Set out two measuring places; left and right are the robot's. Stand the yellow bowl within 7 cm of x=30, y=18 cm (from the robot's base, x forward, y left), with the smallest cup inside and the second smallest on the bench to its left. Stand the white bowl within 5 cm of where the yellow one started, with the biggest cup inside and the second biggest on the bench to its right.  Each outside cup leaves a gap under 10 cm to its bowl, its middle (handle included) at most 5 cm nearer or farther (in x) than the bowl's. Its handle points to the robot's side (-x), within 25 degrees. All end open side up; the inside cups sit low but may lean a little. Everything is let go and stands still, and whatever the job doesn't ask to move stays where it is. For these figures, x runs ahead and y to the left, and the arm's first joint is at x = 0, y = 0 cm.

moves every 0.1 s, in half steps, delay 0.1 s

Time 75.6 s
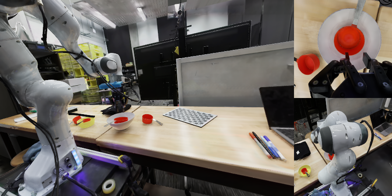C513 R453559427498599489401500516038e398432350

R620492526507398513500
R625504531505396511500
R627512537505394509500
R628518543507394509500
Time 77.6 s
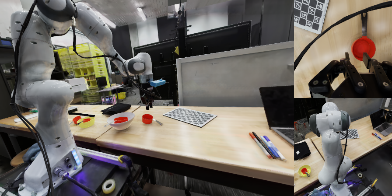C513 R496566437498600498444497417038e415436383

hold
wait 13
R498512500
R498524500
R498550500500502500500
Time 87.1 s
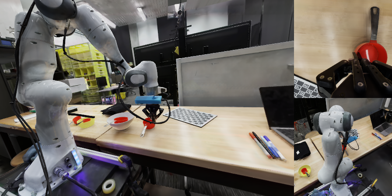C513 R501580409498600502407498535005e419437381

hold
hold
R500502500500500500530
R500502500500500500530
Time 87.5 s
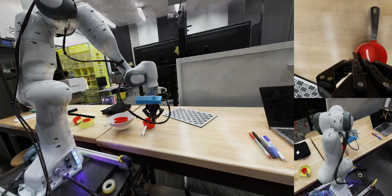C513 R501580409498600502406498535007e419437381

R500502500500500500527
R498500500500500500518
R498498500500500500510
hold
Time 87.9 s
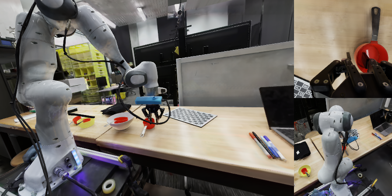C513 R501581409499600502406498535034e419437381

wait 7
R500488500
R500478500
R500452500
R498430498
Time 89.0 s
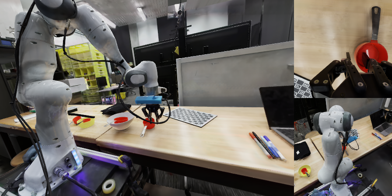C513 R502579409500600502406499534034e418436378

R494396497500504504540
R492370497502504504540
R492364499502504504540
R490370497502504504540
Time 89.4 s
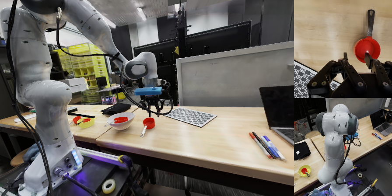C513 R502564409500600502406499534054e413433368

R488402495500504504535
R491430491498504504526
R493462491496504504517
R497482492494504503509
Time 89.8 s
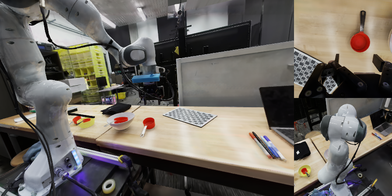C513 R501552410500600505406498534088e408432357

R499494492494504503500
R499496492492504503500
R499496492492504503500
R499496492492502503500
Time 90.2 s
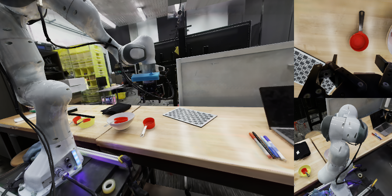C513 R501551409499600505406497535089e408432356

R503496494494502501500
R504498496
R504500496
R502502498
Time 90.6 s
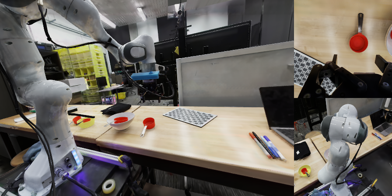C513 R501550409498600503407498536089e408432356

R502504498
hold
hold
hold
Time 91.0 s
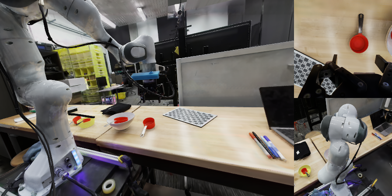C513 R501551409498600502407498536089e408432356

hold
hold
hold
hold
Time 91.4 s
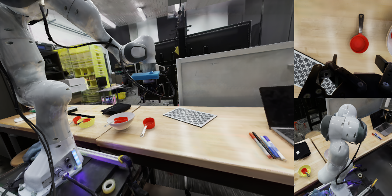C513 R501551409498600502407498536089e408432357

hold
hold
hold
hold
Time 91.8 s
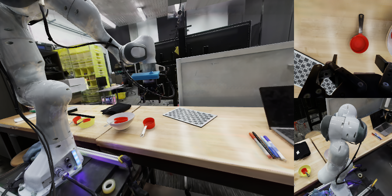C513 R501551408498600502407498536089e408432357

hold
hold
hold
hold
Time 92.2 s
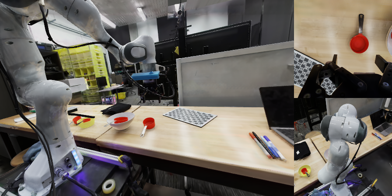C513 R501551408498600502407498536089e408432357

done
